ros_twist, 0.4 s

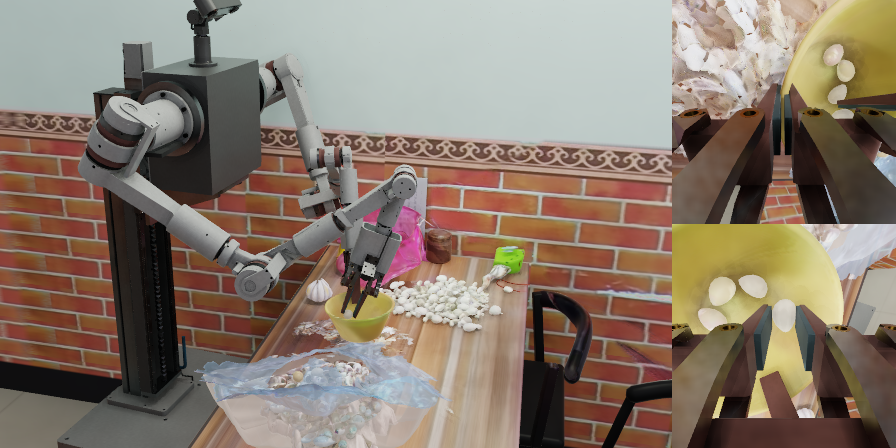R 442 -204 143, -32 -9 -94, -91 -25 34, 20. L 428 -131 135, 18 -32 -93, 47 -80 36, 2. Camera 942 -1678 904, -32 88 -34, 94 34 0

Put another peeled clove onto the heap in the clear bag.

right_twist: {linear: {x: -0.031, y: -0.204, z: 0.088}, angular: {x: 0.20, y: -0.20, z: 0.74}}
right_gripper: {position: 0.007}
left_twist: {linear: {x: 0.000, y: 0.000, z: 0.000}, angular: {x: 0.00, y: 0.00, z: 0.00}}
left_gripper: {position: 0.000}
